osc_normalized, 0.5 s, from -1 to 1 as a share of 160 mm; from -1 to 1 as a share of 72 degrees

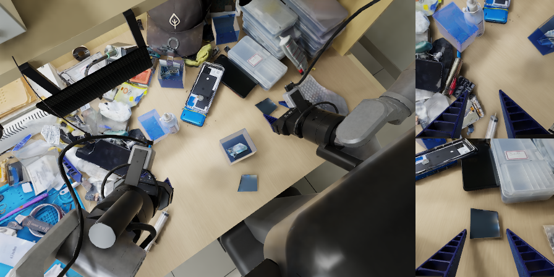R 276 -149 18, 76 8 -65, 11 -99 0, 65. L 271 253 121, 35 -35 -87, -71 -71 0, 51. Camera 144 183 732, 22 -15 -96, -55 -84 0

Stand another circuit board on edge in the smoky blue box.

[0.004, 0.002, -0.072, 0.000, 0.001, 0.002, -0.28, 0.000, 0.000, 0.000, 0.000, 0.000, 0.000, 0.02]
